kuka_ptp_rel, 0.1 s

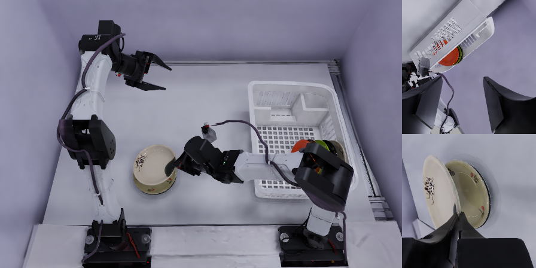R joints 62 103 60 3 13 75, 228 123 100, 54 56 -64, -10 -70 -70, 4. L joints -1 120 130 -79 43 -66, 434 159 286, 23 -69 -69, 76 -32 57, 55. Camera -161 48 968, 50 -1 -87, -1 -100 0

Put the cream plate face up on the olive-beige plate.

R: PTP_REL {A1 0.04, A2 0.33, A3 -0.24, A4 0.58, A5 0.08, A6 0.02}
R: GRIP(0.0)
L: GRIP(54.6)
